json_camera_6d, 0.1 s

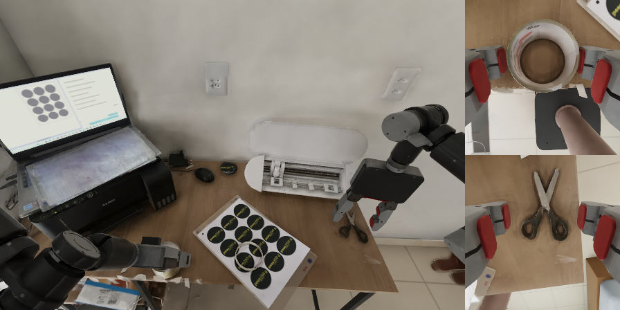R 422 228 765, -3 75 67, 96 21 -19, 106. L -198 309 661, 1 45 89, 100 8 -5, 106. Base. Camera 702, 2 -74 -67
{"right": {"position": [0.422, 0.228, 0.765], "rotation": [0.285, -0.631, 0.721, 0.958, 0.214, -0.191], "gripper": 0.106}, "left": {"position": [-0.198, 0.309, 0.661], "rotation": [0.091, -0.891, 0.444, 0.996, 0.078, -0.047], "gripper": 0.106}, "base": [0.000, 0.000, 0.000]}

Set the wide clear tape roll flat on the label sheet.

{"right": {"position": [0.422, 0.228, 0.765], "rotation": [0.285, -0.632, 0.721, 0.958, 0.214, -0.191], "gripper": 0.106}, "left": {"position": [-0.199, 0.310, 0.662], "rotation": [0.079, -0.892, 0.445, 0.997, 0.069, -0.038], "gripper": 0.078}, "base": [0.000, 0.000, 0.000]}
